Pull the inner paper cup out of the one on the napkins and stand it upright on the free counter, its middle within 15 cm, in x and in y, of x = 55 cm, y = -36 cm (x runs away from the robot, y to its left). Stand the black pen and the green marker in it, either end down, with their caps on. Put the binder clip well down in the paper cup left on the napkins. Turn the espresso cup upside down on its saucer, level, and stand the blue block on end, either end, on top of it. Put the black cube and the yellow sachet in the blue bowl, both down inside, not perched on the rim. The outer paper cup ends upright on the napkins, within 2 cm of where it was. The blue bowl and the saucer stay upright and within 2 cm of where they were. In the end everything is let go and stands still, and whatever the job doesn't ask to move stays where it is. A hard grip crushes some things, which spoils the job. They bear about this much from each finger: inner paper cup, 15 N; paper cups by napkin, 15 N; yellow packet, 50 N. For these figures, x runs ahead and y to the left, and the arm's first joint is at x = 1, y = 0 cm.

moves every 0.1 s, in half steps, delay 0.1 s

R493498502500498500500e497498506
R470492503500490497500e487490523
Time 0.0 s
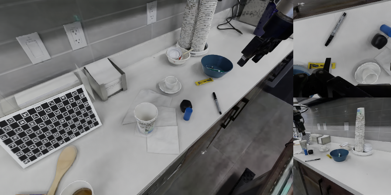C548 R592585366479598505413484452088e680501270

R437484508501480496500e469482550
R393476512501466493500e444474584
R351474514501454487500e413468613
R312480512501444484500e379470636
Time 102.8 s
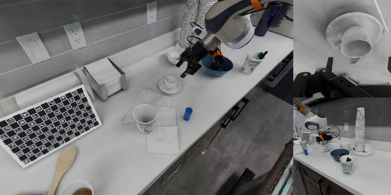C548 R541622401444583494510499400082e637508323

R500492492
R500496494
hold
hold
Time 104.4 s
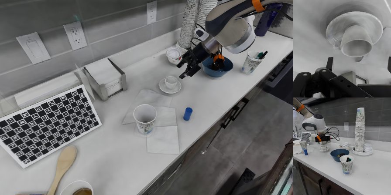C548 R541623401442581501497499400082e637507322

R485532484499536499500
R475544491499524499500
R463556502500516497500
R458564511500510497500
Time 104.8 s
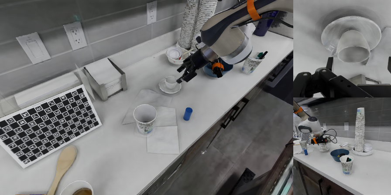C548 R540628398443582510482499402082e634508321

R449568518500506500500
R450558523
R455548524
R464532522
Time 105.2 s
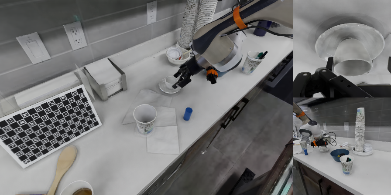C548 R535637398444582510479498402082e630512326

R471518520
R477508517
R481504515
R484504512503500500460
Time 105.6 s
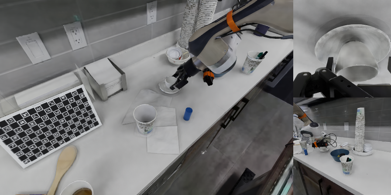C548 R534638399444582510478498402082e628514328

R485504511503500500460
R486506509503500500460
R491506508503500500460
R496508504501500499460
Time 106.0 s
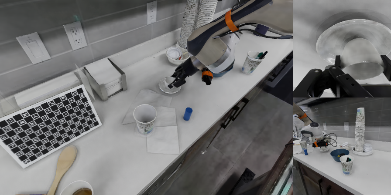C548 R532638400443582511478499402062e627515328

R500506503501500499460
R504484501499500499460
R506460500
R507438498
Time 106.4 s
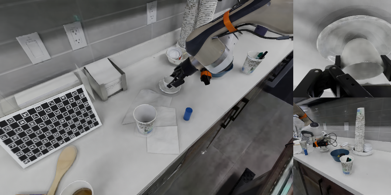C548 R531638400444582512478500402062e626515328

R505418494
R505424488
R508440483
R513462479
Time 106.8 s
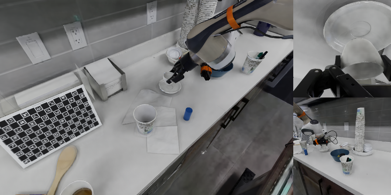C548 R530632403444581514478501402062e627513326

R517476478
R517484481
R512486487
R507490493
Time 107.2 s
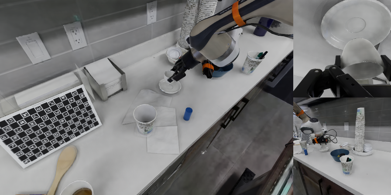C548 R531629401444582512478499402062e629511324

R503494497
hold
R497502503
R496504504
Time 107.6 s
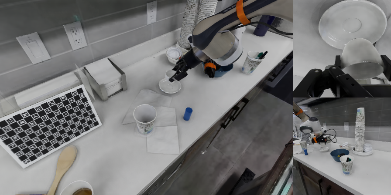C548 R532627399444582511478498402062e630510322

R496502504
R496502504
R496502504
R496502504
R496502504
R496502504
R496502504
R496502504
R496502504
R496502504
R496502504
R497502503
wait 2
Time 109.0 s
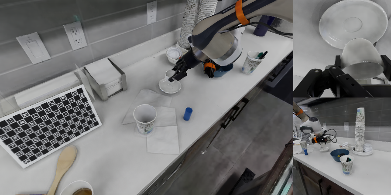C548 R532628400444582511478498402062e630510323

hold
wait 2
R511502494499496486490
R522506485497490470490
R530508476492488458490
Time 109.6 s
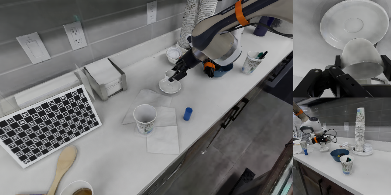C548 R533629400448585510481500402062e629510322

R532506467492486452490
R532500464493486451490
R535498464493486451490
R535496467494488449490
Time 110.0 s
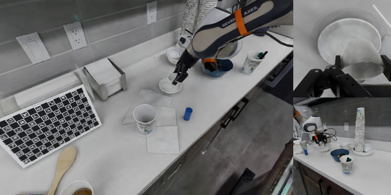C548 R537631397468595504489500401062e627510321

R535498470496488448490
R534500471498488448490
R531504474498486448490
R528508474500486449490
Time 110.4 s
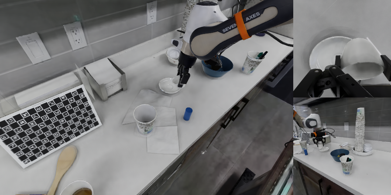C548 R543631392494600500497500400062e625511318

R527510479501486448490
R527510479503486446490
R526508480504484447490
R524506479505484446490
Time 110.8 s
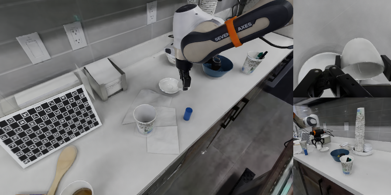C548 R549633388520598501505500400062e619514318

R524506479507484447490
R524504479508484446490
R524504479510484447490
R524504479511484446490
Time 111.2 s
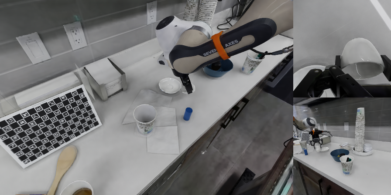C548 R554634384545589506515499401062e611519317

R524504479513484447490
R517522483510488458490
R509540490510492471490
R504542496506498484490
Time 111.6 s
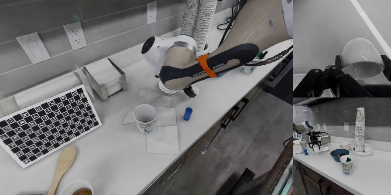C548 R558638381564575515523500403062e603526315

R503534500504500490490
R499516501
R497508497
R497506495
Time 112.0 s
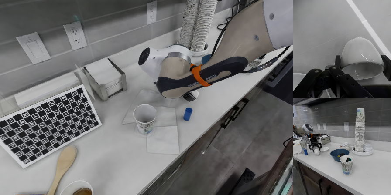C548 R559641382567572517523501403062e600530315

R498506493
R498506493500500500524
R498506493500500500524
R498506493500500500524
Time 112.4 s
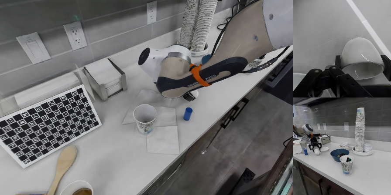C548 R559642382567572517523501403069e600530315

R498504493500500500517
R497500495500502500508
R496498496
R496498496495502517500
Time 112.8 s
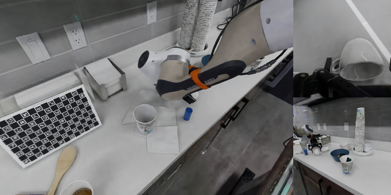C548 R559643381568571517524501403086e600531314

R497500497490502532500
R503498497487502545500
R512492492484500550500
R522486487482500553500
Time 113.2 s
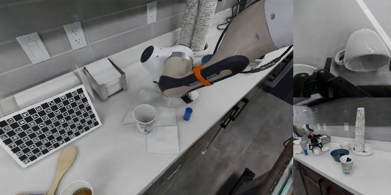C548 R555645383556582515522503403086e604526315

R523486480480498555500
R523486475482496556500
R521488470482496556500
R521490468482494556500
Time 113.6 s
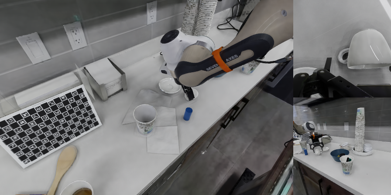C548 R556644385532594509521502402086e614517316

R519490466482494556500
R518488468482494556500
R517488469485494556500
R515486471486494555500
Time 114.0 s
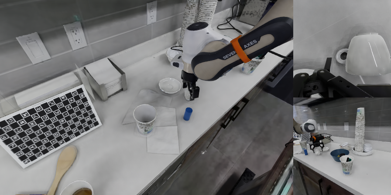C548 R556645384509600502520500402086e623511317

R516484474489494554500
R516484474489494554500
R516484476492494554500
R516484479492494554500
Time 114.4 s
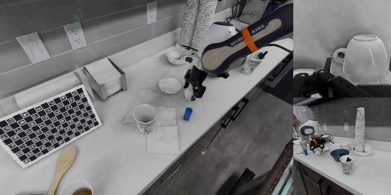C548 R555644383481598494520497402086e630508318

R516484482493494553500
R516484485494494551500
R515484486494494551500
R512484484494492551500
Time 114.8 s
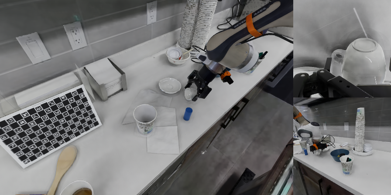C548 R556644383455589488520497402086e635507321

R510482482493492550500
R508486483498492536500
R506490484501494520500
R502494480502494510500
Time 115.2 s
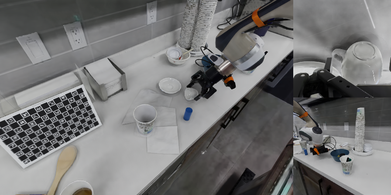C548 R557642383436575485520498402086e638507324

R497496476502494504500
R499496477503494503460
R503496481501494501460
R508496485501496501460
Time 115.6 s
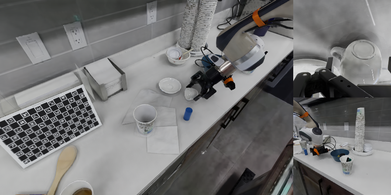C548 R556642382435574484522498402078e639508324

R509496492501498501460
R510494495501498501460
R507494495500500500460
R503468497500500500460
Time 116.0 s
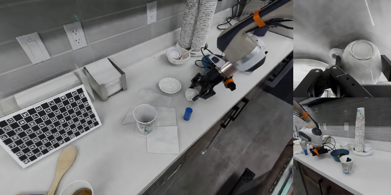C548 R557643381435574484523499403061e640507324

R500442497500500500460
R499420499
R500408497
R503430497
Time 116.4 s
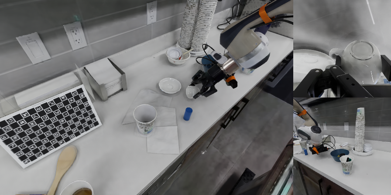C548 R556635381434573484523500403061e642505320

R507456495
R507482495
R507498495496500496490
R504502498496500496490
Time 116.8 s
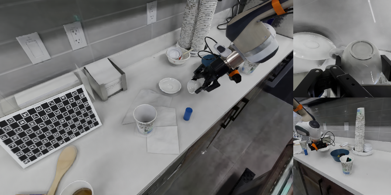C548 R557629380434573485523501403061e644502316

hold
R502500504
R500498506
R497498506
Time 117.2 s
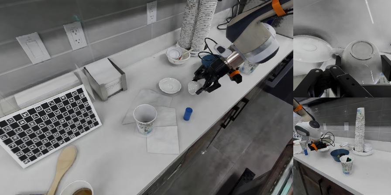C548 R558630380435574484523499403061e644502316

R495496506
R493496505
R495498503
R496500502
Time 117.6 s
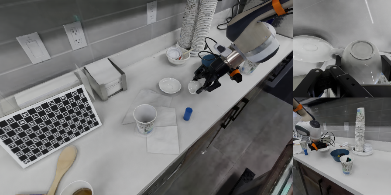C548 R557629380435574484523499403061e645502316

hold
R499504499
R499504499
hold
hold
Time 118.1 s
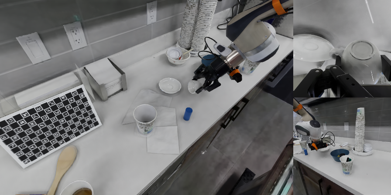C548 R557629380435574484523499403061e644502316

hold
hold
hold
hold
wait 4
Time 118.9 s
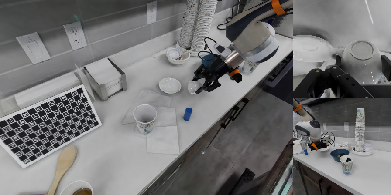C548 R557629380435574483523499403061e644502316

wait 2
R492502509505494486490
R485504514508490470490
R477504520513486458490
R467504524516484452490
R466506526519484452490
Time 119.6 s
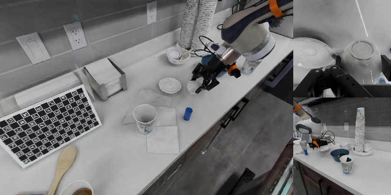C548 R556630381447583482529498404061e643503316

R468510530519486452490
R471512533520486454490
R472512534520486454490
R472512531520486454490
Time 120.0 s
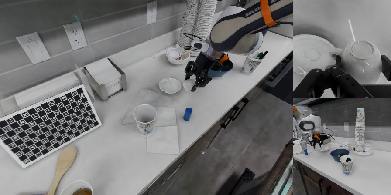C548 R552630384471595488538500408061e638505317

R473510530520486454490
R472508531523484453490
R472508531523484453490
R472506531523484453490
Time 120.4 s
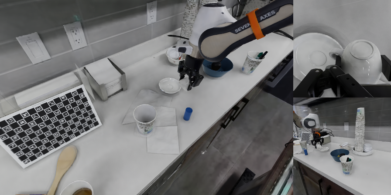C548 R549632387495600498546501411061e631508319

R471506533526486453490
R471506536527486455490
R471506536529486456490
R471506536530486454490
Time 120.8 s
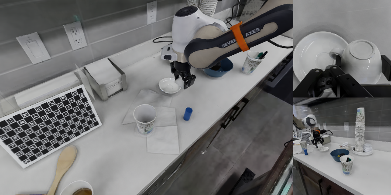C548 R545632390517598512555500416061e621513320

R471504536532484456490
R471504536533484457490
R468504536533484457490
R469502534534486458490
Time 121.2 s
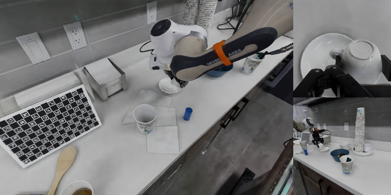C548 R541633394538587531564500423061e610522318

R468502536537486458490
R468502536539486460490
R468502536540484461490
R469510534539486462490
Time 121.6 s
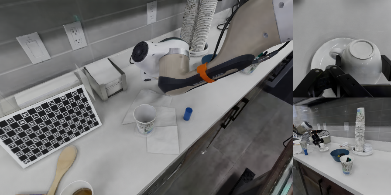C548 R538634397549573548570500428061e601530316

R471516533539486465490
R479534527527492476490
R485546519516496485490
R494544516509500492490
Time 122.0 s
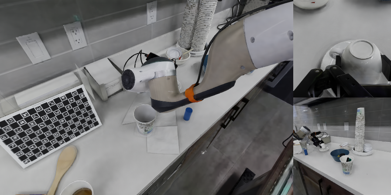C548 R534639400554556563575500434061e593540312

R499532516505502497490
R501514514
R499504510
R499498507
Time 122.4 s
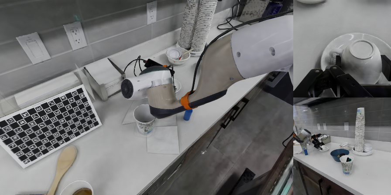C548 R534643401555554564575500434061e590545312

R500498506
R502500507
R503500505
R503500505501502499514
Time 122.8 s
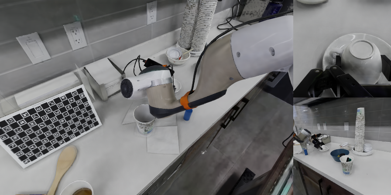C548 R533642401555554564575501434061e590545312

R503500503501502499513
R503502503501502499513
R501502501500502500507
R501504501
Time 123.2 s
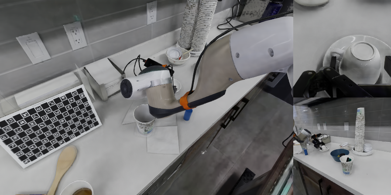C548 R534642402556553564575501434074e590546312

hold
R498476496
R495450493
R494412489
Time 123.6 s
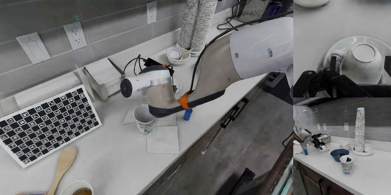C548 R534641402556552564574502433074e590546313

R493382483
R496376480496496499480
R497382479494496497480
R502420480494496497483
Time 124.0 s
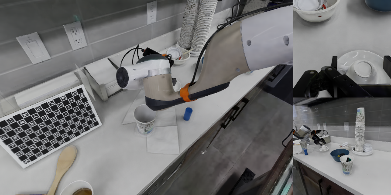C548 R532628402556552564574503432066e592542312

R508458483494496497493
R509484484494496497500
R511498485496496496500
R511500485496496496500
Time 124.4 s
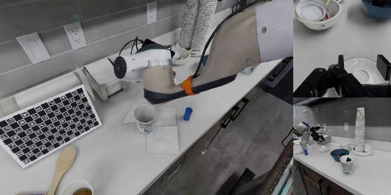C548 R531620402556553564574503433054e594538311

R511498485496496496500
R509496487
R508494491
R507492495
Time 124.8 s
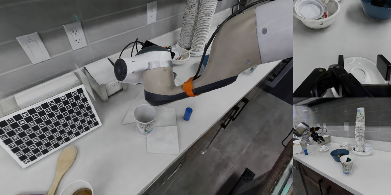C548 R532621400556552564575501434054e594537310

R504494498
hold
hold
R496506504
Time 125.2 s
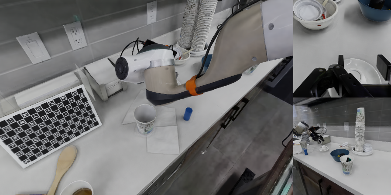C548 R533619400556552564575500434054e595535310

R495506503
R496504502
R496504502
R497504500
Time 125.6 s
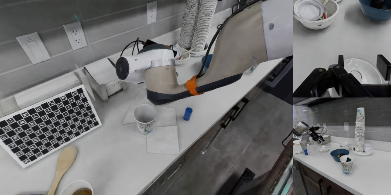C548 R533620400556553564575501434054e595535310

R497502500
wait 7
R500506497496502502500e500500503
R508516485488504508500e510486504
R517528466474504514500e527464506
R527536443460504523500e549438509
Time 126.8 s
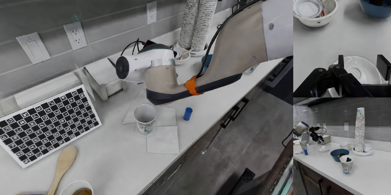C548 R533621399555556562574500433054e595534310

R541536416448504531500e576408509
R550526387440506540500e602382506
R553510360435508549500e627366499
R555494340435510555500e647362489
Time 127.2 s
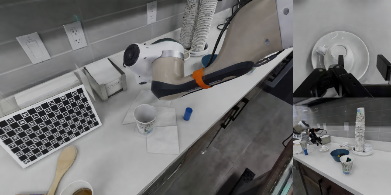C548 R534630389547576544572496431054e601527310

R556478330441510557500e660364480
R560468331449512557500e667376469
R562462341456512555500e668390459
R566460360466514550500e657408453
